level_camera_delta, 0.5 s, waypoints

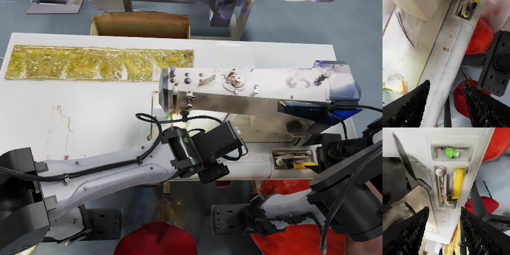R 405 661 183, -25 95 16, 3 17 -98, 61. L 116 627 157, 41 89 18, 39 1 -92, 63. Camera 723, 8 93 37, 100 -9 0

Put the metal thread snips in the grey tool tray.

R493492482496502482509 L500501500500500500501
